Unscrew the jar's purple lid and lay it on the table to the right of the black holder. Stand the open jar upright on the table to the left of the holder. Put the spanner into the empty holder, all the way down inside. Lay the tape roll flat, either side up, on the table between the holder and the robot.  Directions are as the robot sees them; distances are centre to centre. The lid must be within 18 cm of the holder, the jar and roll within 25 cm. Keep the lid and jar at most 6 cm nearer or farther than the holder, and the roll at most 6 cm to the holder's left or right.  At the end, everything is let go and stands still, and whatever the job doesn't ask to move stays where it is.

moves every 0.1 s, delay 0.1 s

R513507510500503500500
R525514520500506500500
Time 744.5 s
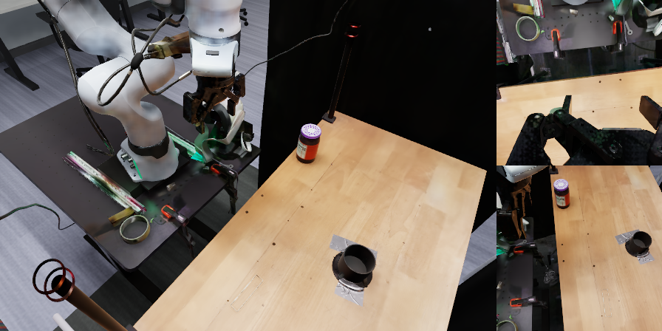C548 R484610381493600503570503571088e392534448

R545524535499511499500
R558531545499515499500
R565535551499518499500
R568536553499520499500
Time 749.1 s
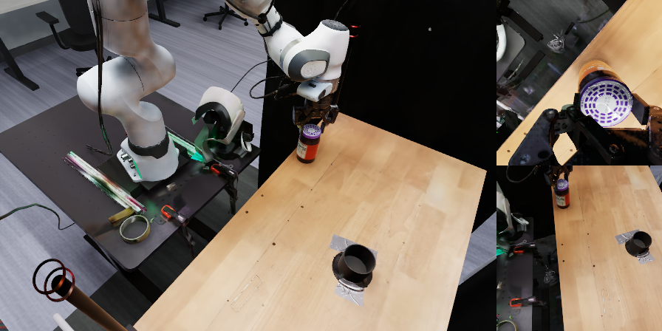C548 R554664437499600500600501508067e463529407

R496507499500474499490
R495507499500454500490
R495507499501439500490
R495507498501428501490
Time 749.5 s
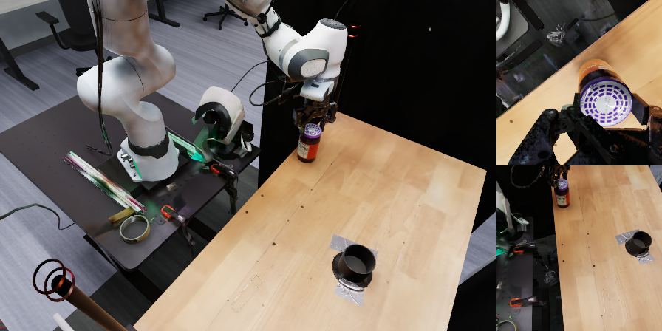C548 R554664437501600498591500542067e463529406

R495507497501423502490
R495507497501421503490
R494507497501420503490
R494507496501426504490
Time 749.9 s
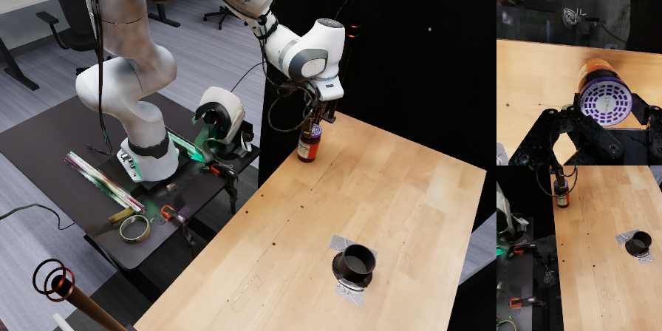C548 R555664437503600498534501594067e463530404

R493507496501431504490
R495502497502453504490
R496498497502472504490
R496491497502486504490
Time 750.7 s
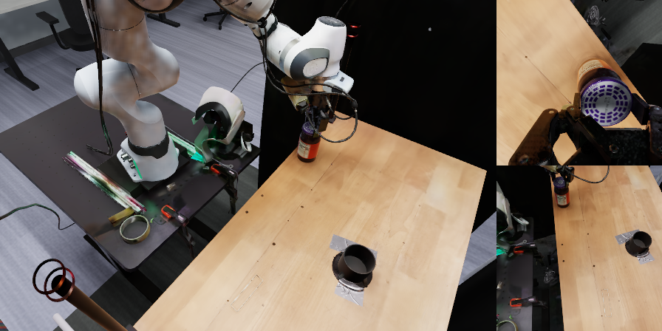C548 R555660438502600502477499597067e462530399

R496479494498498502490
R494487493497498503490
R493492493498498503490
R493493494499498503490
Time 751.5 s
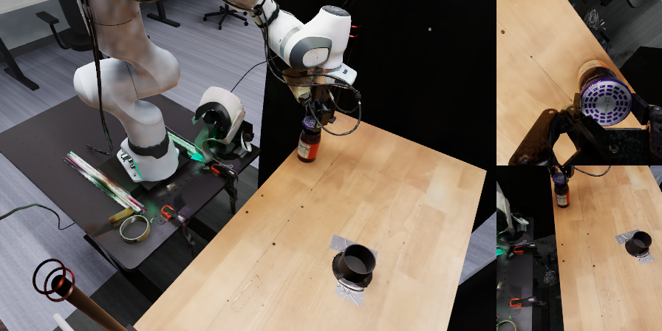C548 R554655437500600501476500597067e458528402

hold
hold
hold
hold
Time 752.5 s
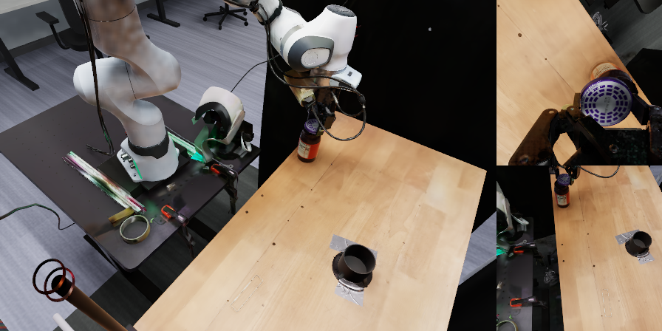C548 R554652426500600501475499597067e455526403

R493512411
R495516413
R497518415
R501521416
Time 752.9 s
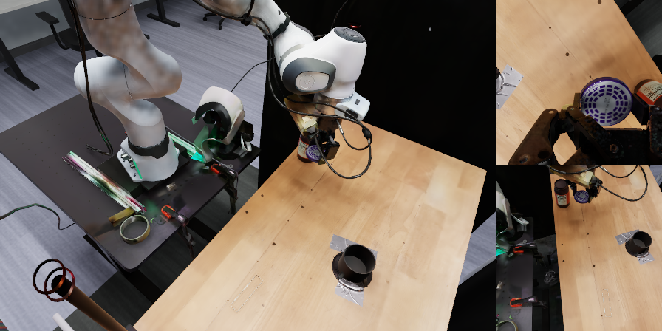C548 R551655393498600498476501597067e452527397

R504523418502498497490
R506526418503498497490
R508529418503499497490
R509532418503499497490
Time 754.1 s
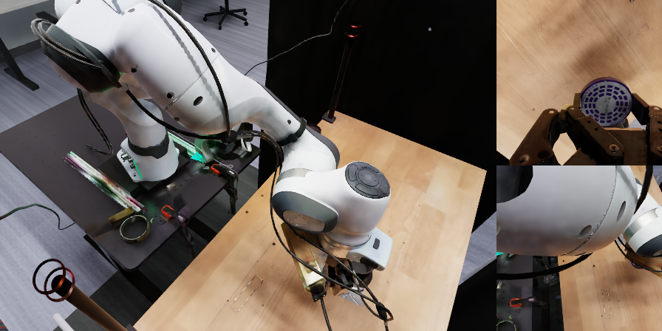C548 R547674318501600500476500597067e454549362

R510555465
R510548482
R509541493
R507532498
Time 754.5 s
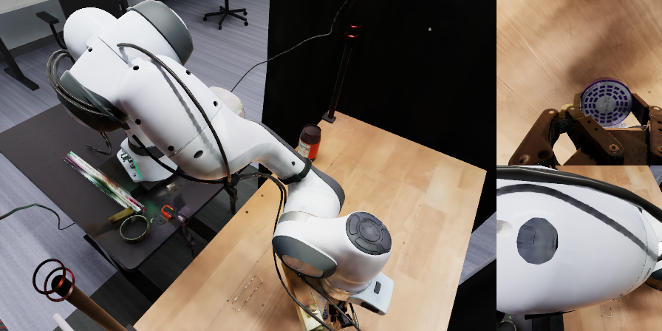C548 R548687306501600502476498597067e457560354

R505526499
R504521499
R503518499
R503517500
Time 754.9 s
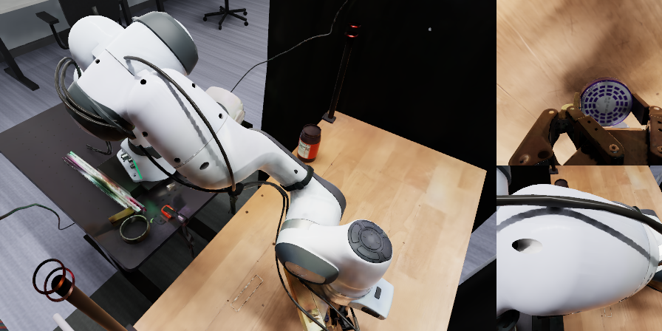C548 R549689306501600502476498597067e458563353

R502517500
R502517500
R502516501
R503511500
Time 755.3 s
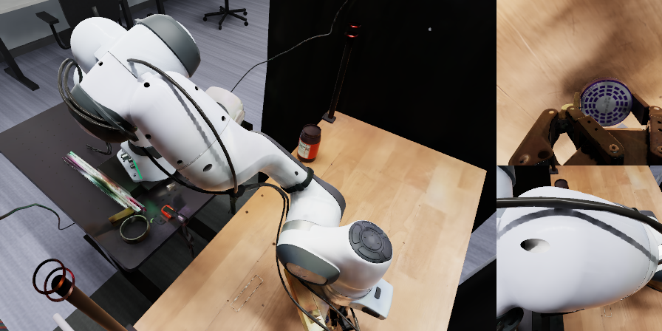C548 R548691306499600501474499597067e459564353

R503506499
R502501498
R500500500500500500490
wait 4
R499500501500500500522
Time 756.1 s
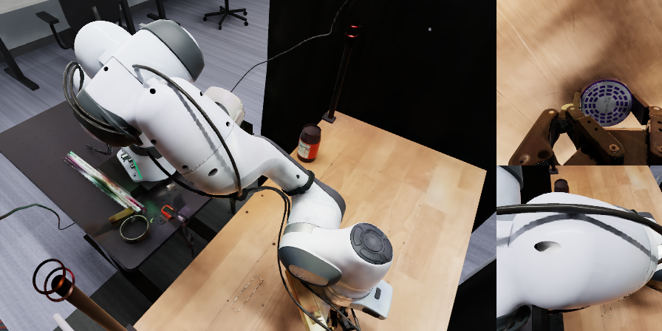C548 R549693307499600501473499596067e460565353

R499500501500500500522
R499500501500500500522
R499499500500500500514
R500486503500500500505
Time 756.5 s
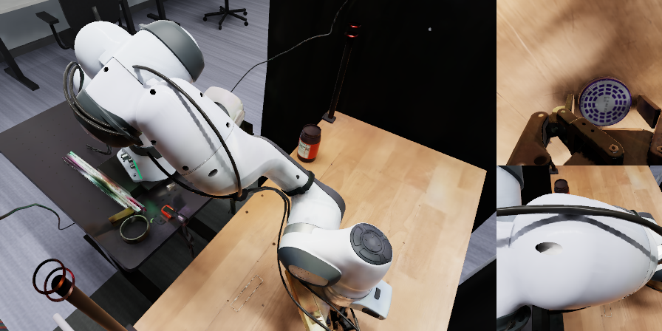C548 R549694307499600501473498596088e460565353

R500474507
R501463530
R500455553
R496453576
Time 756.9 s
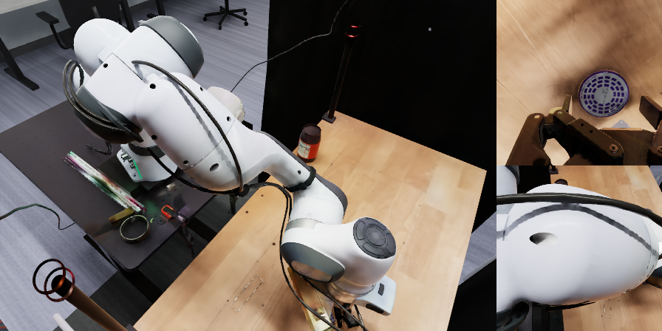C548 R552689311500600500472500596088e460561355

R491455588
R487459592
R485463592
R484467591499503501500
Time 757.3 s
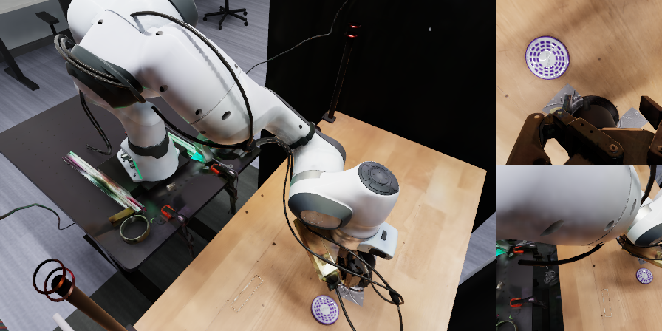C548 R555678336499600502471498596088e459549364

R485469589499503501500
R485470588498503501500
R486471586498503501500
R487472585497503501500
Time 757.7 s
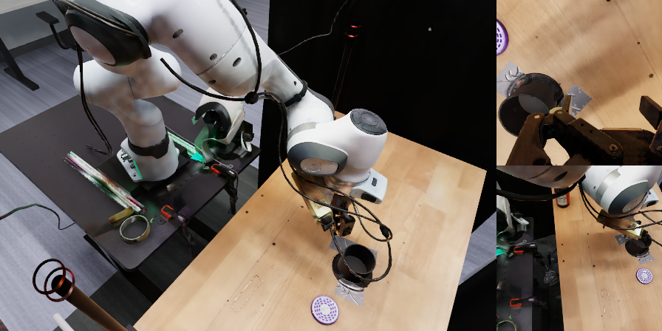C548 R555670364499600503471496596088e458539376

R488473584497503500500
R488475583497503500500
R488477582497503500500
R489479581497503500500
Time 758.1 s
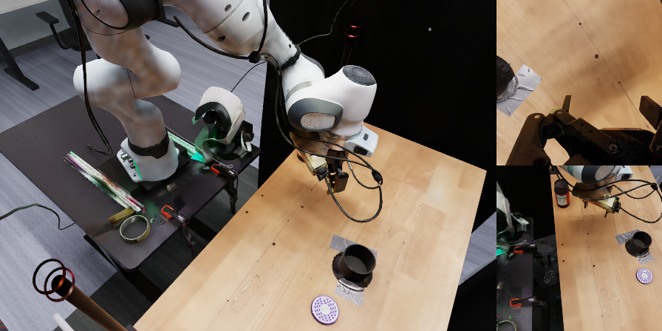C548 R555664387499600504471496596088e458533388

R490480581497503500500
R491482580497503500500
R492484580497504500500
R492488571497504501500
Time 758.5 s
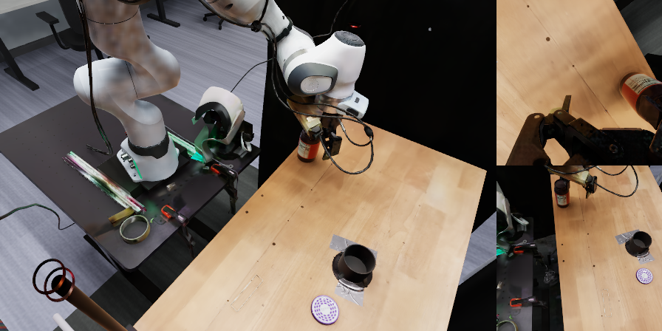C548 R556658417500600503470497595088e458528400

R491491563498504501500
R491497544498503502500
R492502530499503502500
R493502513499503502500
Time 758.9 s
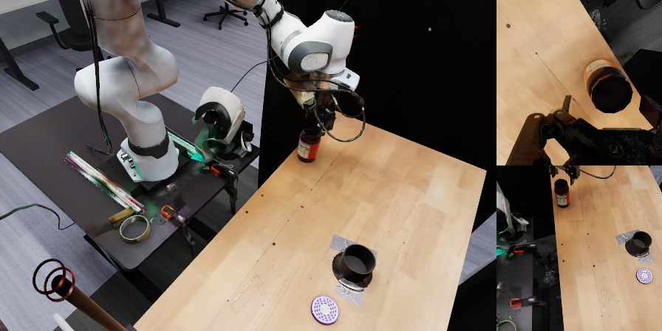C548 R555656435500600502471498596088e459527406

R494503503499503502500
R495503497499502502500
R495503496499502502500
R495502497
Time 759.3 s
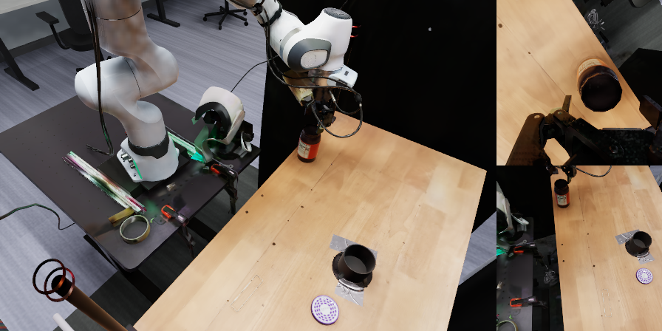C548 R555657437500600502472498596088e459527406

R495502498
R495502499
R497502499
R498501500
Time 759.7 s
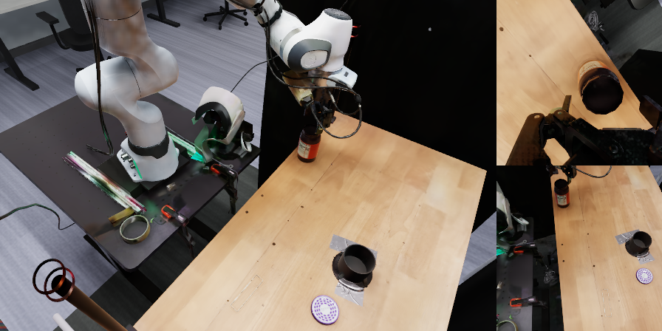C548 R554657436499600501473498596088e459527406

hold
hold
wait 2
R502513501
R503527502
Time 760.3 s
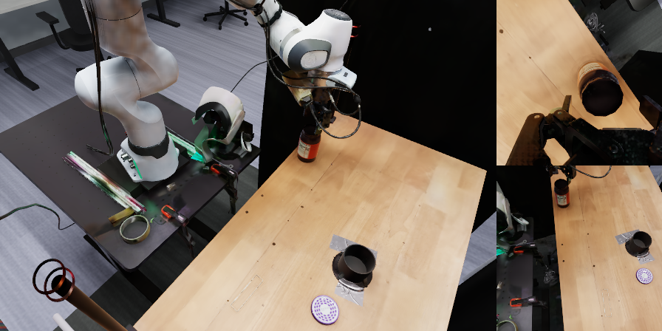C548 R554657436499600501473499596088e460528406

R503537503
R505542506
R506532506503500499500
R507524506503500499500
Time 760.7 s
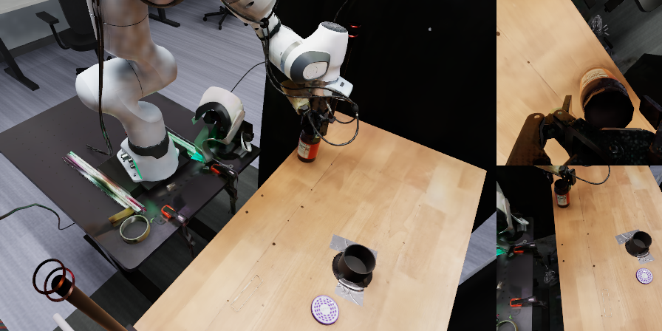C548 R552668436497600499473501596088e466532402

R509517505503501498500
R510509505502501497500
R509504504502500497500
R508500504502500497500
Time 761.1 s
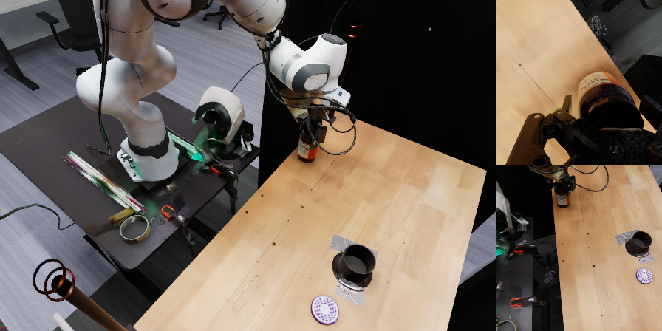C548 R553673436496600499473500596088e470534400

R508498503502500497500
R507498502501500497460
R507499502501500497460
R505499502501500498460
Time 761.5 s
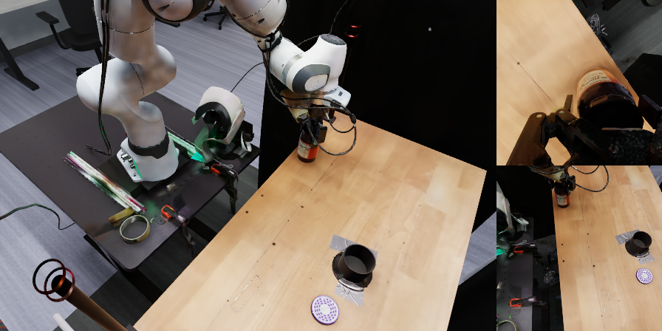C548 R554673437498600500473499596075e470535399

R503499501501500499460
R502500501501500499460
R502500501501500499460
R501482501500500500460
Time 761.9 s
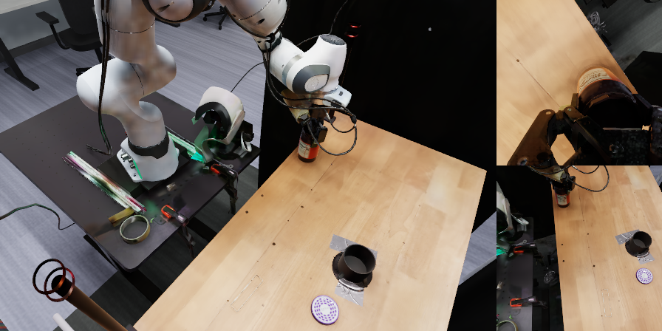C548 R554673437499600501473499596072e470535400

R500464500
R500465500
R498468496
R495478493497498501490
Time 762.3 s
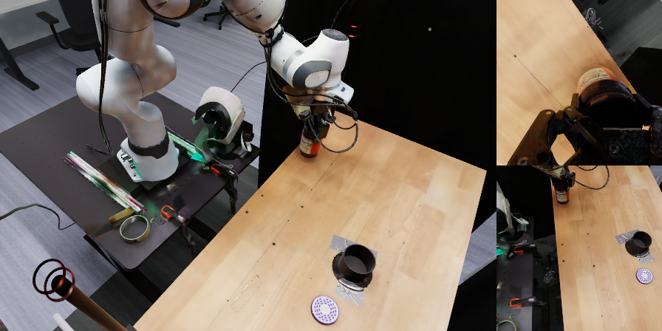C548 R556668439500600503475497597072e468534400

R493485493498498502490
R492488494498498502490
R492489494498499502490
R493490495
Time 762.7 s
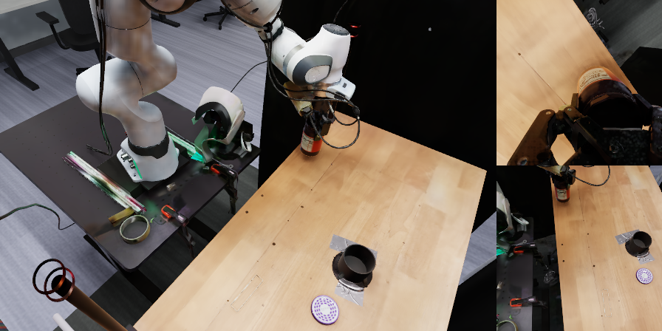C548 R556666438499600502474497597072e466532402

R495492496
R496496498
R498499499
hold
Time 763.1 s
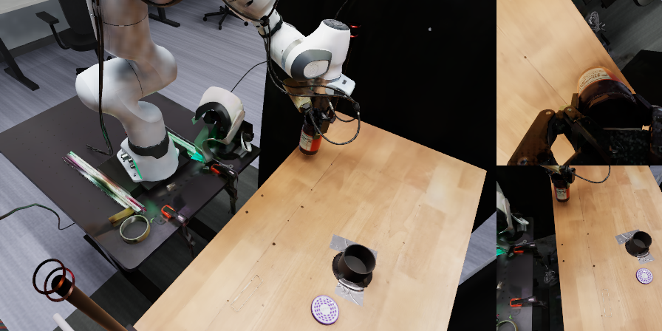C548 R554663437499600500473500596072e464530403

hold
R502501501
R502501501
R502501501
R502501501
R502501501
R502501501
R502501501
R511501486
R519502470
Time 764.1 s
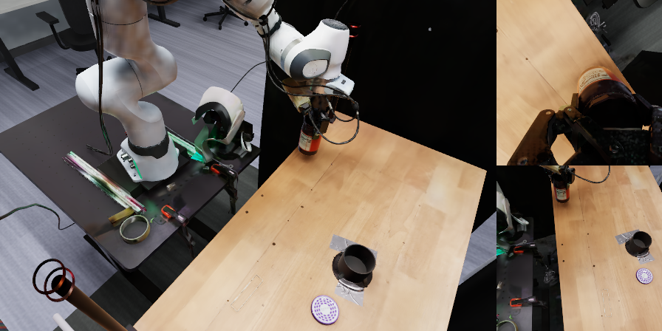C548 R554663437499600500474500596072e464530403

R529502452
R536503439
R539504434
R540505433
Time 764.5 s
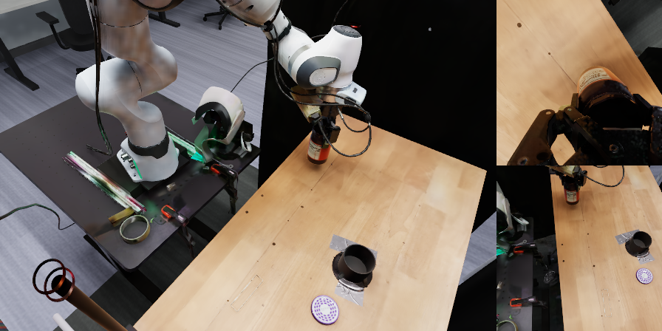C548 R561663423500600500475500597072e465532399

R540506434
R540506435
R541506435
R541507435
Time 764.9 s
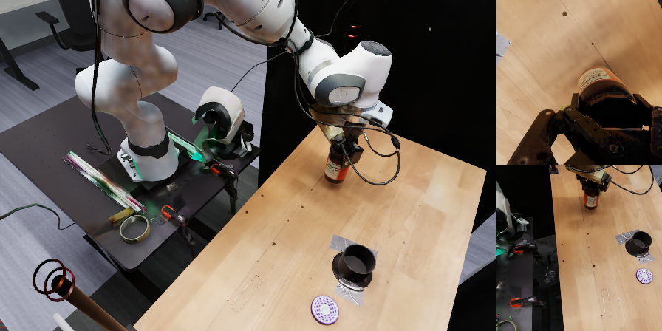C548 R572662402500600501475499597072e469537391

R541508434
R541510434
R541513434
R541516435
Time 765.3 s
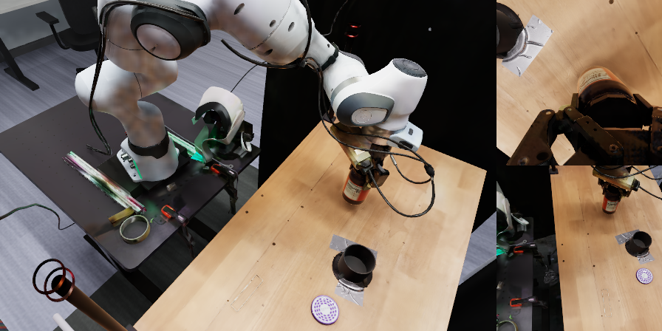C548 R583662379500600502475498597072e475546383

R536520447499498502490
R531523458499498502490
R522525475498498502490
R515526487498498503490
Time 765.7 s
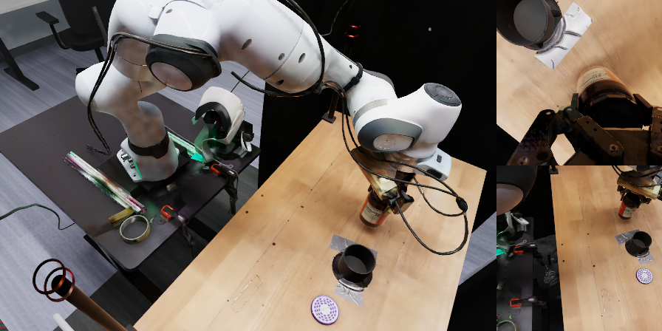C548 R592666365501600503475497597072e480555377

R509522495497499503490
R505518498497499503490
R503513498497499502490
R501509497496499502490
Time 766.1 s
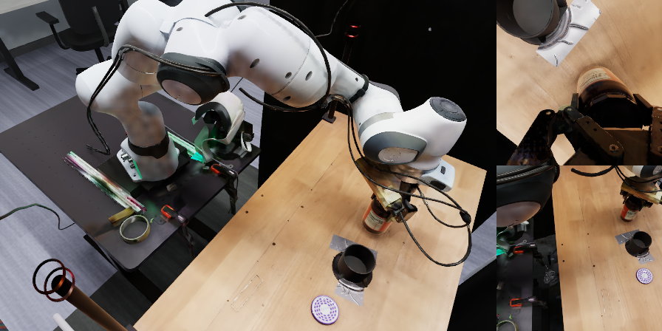C548 R594671365500600504474496597072e483560376

R501507496496499502490
R501506495496499502490
R501506496496499502490
R500507496496499502490
R500506498497500502490
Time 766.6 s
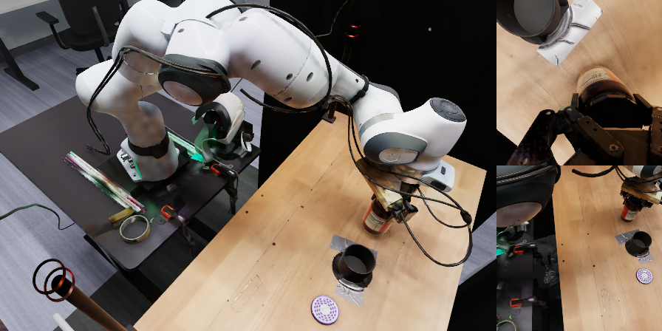C548 R594671364500600503473497596072e483560376

R500505499
R500502499
hold
hold
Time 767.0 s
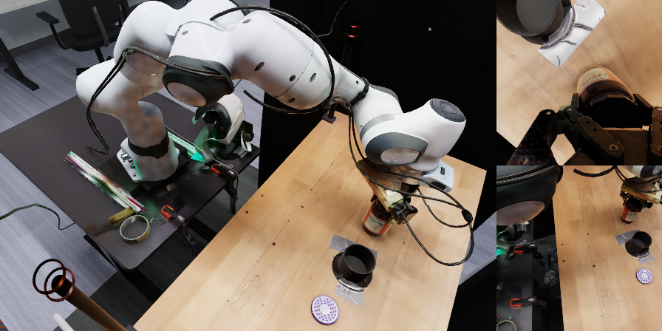C548 R594672364499600501473499596072e485561377

hold
hold
hold
hold
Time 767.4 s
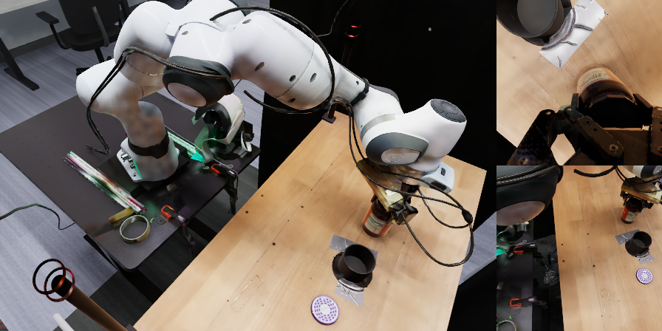C548 R594672363498600501474499597072e485561377

R500500501500499500517
R500500501500499500517
R500499501500499500517
R499500501500499500510
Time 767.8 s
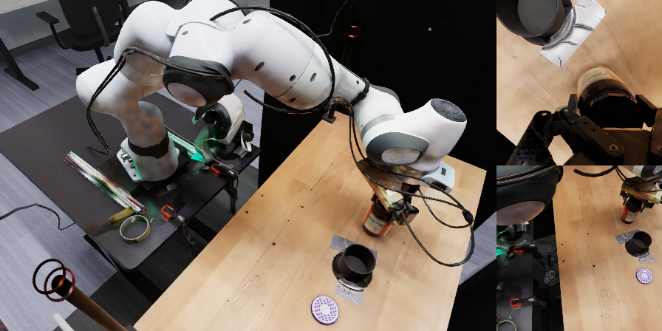C548 R594672363499600501474499597082e485561377

R497485502
R496469502
R492444504501501502500
R488425506501503504500
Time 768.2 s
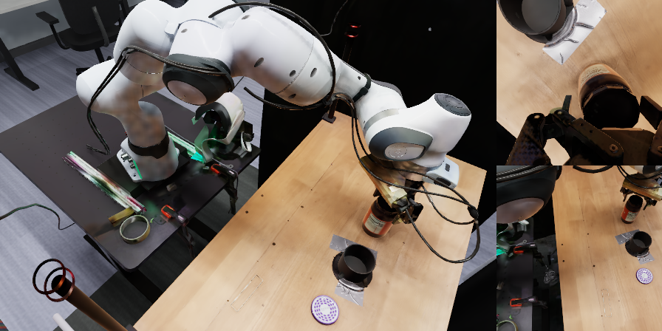C548 R595666363499600499474500596088e483558378

R469426518502507506500
R452435528502509507500
R434460539502511509500
R419482544501512510500
